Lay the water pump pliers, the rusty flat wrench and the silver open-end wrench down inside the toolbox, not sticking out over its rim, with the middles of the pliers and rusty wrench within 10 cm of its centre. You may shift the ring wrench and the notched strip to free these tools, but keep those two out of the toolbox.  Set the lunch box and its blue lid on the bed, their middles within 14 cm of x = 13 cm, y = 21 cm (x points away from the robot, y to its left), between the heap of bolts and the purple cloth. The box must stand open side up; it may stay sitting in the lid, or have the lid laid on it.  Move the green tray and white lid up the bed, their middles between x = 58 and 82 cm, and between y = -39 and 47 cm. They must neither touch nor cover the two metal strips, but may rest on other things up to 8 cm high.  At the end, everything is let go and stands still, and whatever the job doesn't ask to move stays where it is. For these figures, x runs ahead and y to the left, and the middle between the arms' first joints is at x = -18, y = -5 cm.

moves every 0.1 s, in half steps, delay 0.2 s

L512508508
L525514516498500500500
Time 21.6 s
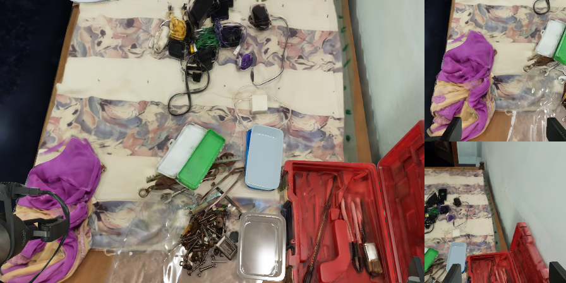C563 R563609266525557578597490477088 L414689301501590544600500496087

L550530532494502501495
L568540543492502501495
L591554560490504502491
L605562567488502500495
L614568574486504500491
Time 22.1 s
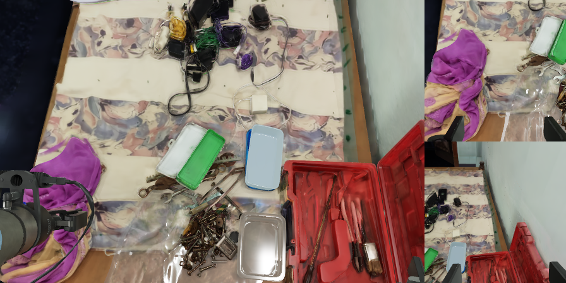C563 R563609266525557578597490477088 L424695307501591541600501495082

L614566574486502500494
L614568574488504502490
L614568574488504502495
L616568574488504500491
L616566574486504500500
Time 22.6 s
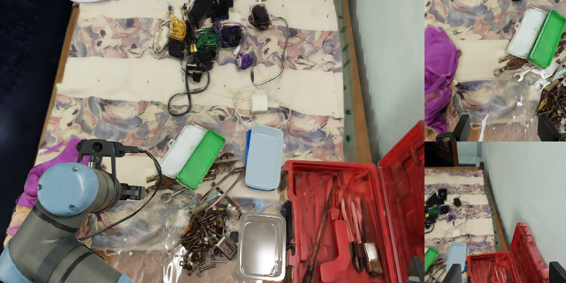C563 R563609266525557578597490477088 L449710323501595531600501493071

L616568572486502500491
L616568572488504502495
L616568574488502502490
L616568574488504502494
L616568574486504500490
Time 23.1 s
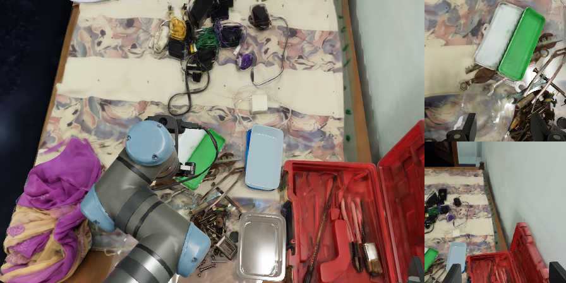C563 R563609266525557578597490477088 L475726340501598521599501490060

L616570572486504500495
L616568572486504500491
L614570572486504502495
L614570572488504502491
L614570572488504502495
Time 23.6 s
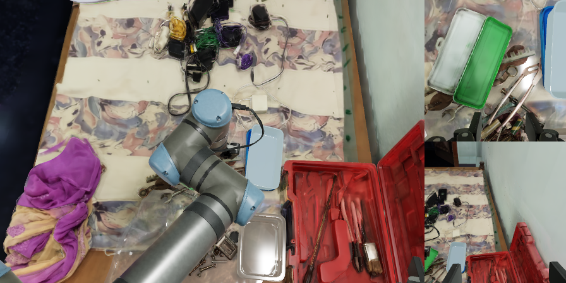C563 R563609266525557578597490477088 L501741356501599511599501486047

L602562564488502500492
L589554558488502500500
L564540540492502501495
L547530528
L522516512
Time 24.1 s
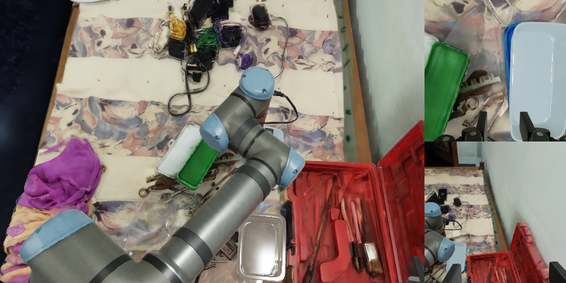C563 R563609266525557578597490477088 L523754371500600501599500484037

L509508507
hold
hold
L498514500
L498526498
L498554498498500498500
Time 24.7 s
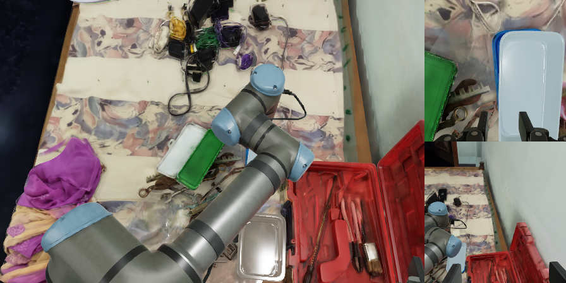C563 R563609266525557578597490477088 L528757373499600500599501483036

L496572499
L498582498
L498578498
L498564498
L498554498
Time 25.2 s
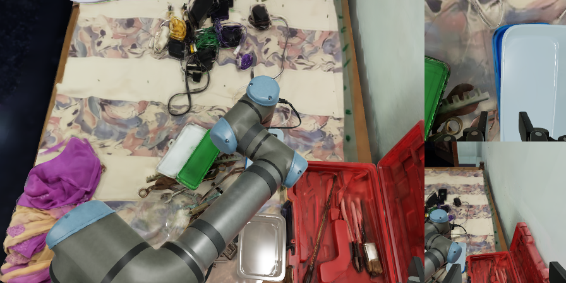C563 R563609266525557578597490477088 L527770373500600500599500484036

L500536498
L500528500
L500514500
L500508500
L500504500500500500464
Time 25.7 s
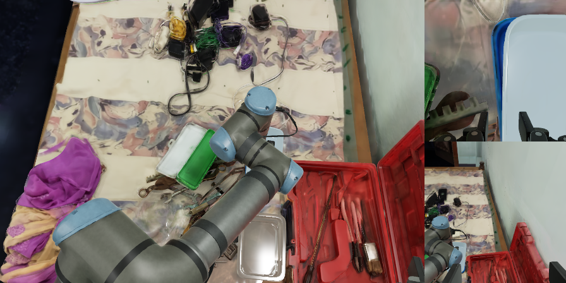C563 R563609266525557578597490477088 L527780373500600500599500483036

L500504500500500500464
L500502500500500500464
L500500500500500500478
L500500500500500500493
hold
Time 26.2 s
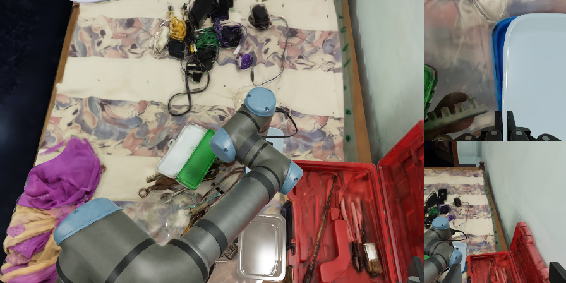C563 R563609266525557578597490477088 L527781373500600500599500483005

L500488500
L500476500
L500454500
L502434502
L502422502
L500418502
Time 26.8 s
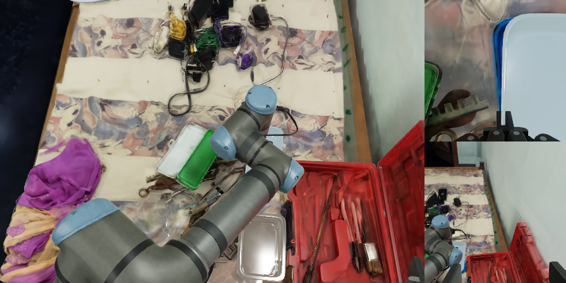C563 R563609266525557578597490477088 L527777373500600499599500483003

L500432502
L500446502
L500470502
L500482500
L500492500
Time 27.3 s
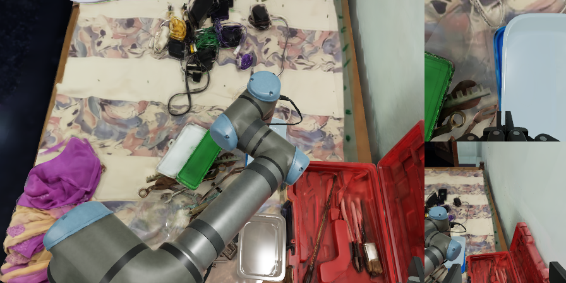C563 R563609266525557578597490477088 L527764373500600499599500483003

L502492500
L502492502
L502492502
L500494500
hold
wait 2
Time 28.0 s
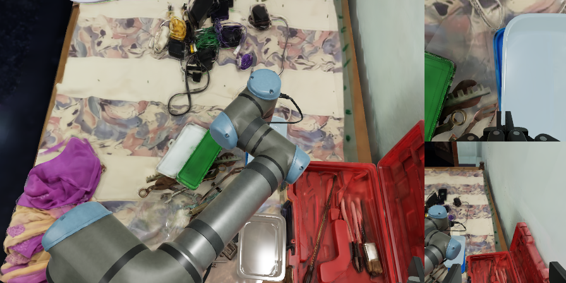C563 R563609266525557578597490477088 L527762373500600499599500484003

hold
L490502488
L480500477
L455498451500498498497
L440496435
L416496409501496496497
